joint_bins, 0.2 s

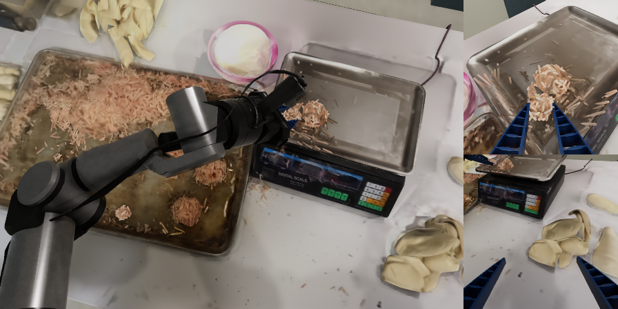R joints 51 -44 -70 -130 63 -66 52, 239 -408 142, 74 33 -58, 37 -93 -5, 101. L joints -74 38 -43 -89 -121 -57 -107, 561 -50 132, 57 -55 -61, -69 -72 0, 30. Camera 204 -11 820, 32 8 -94, 25 -97 0

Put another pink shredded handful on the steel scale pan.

128 128 128 128 128 128 128 255 129 128 127 128 127 129 128 69
